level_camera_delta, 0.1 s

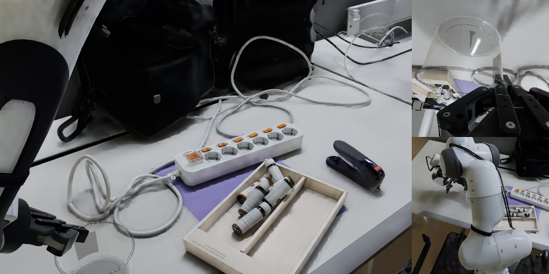R -205 477 448, 49 70 52, -77 8 63, 6. Camera 544, 0 55 84, 100 0 0

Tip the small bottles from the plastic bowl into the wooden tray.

R497502506503499499494
